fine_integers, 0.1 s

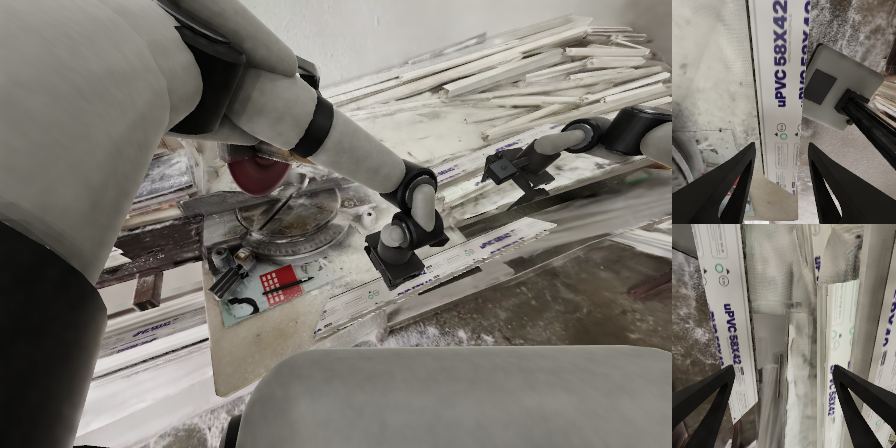R 541 -329 81, 17 20 -97, 89 39 24, 89. L 348 -40 21, 6 1 -100, -92 -40 -6, 49. Base. Camera 63 61 468, 70 0 -72, -1 -100 -1
54100,-32924,8116,16668,25843,4042,8950,34845,-4026,2087,-25962,17020,-696,4854,0,0,0

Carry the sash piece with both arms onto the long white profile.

52885,-33699,6152,16834,25991,2890,8950,34843,-4036,2089,-25962,17020,-695,5029,6,10,7
